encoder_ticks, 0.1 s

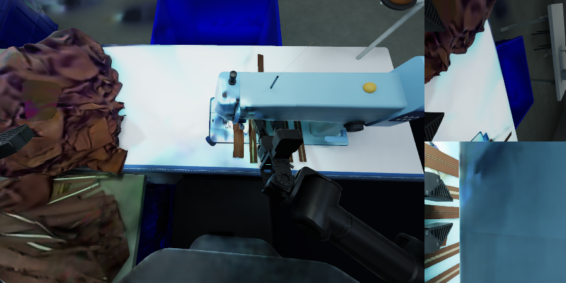R joints 19 -37 42 -129 -26 9 -54, 366 -131 34, 92 0 -40, 0 -100 0, 33. L joints 38 25 80 -147 25 64 -75, 262 442 243, 73 -33 -59, -40 -92 1, 108. Camera 147 27 522, 23 4 -97, 3 -100 -4
2269,1625,2523,576,1748,2154,1435,33,2475,2327,2960,377,2335,2780,1199,108

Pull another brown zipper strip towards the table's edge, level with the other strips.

2270,1627,2524,582,1749,2150,1436,33,2475,2327,2960,377,2335,2780,1199,108
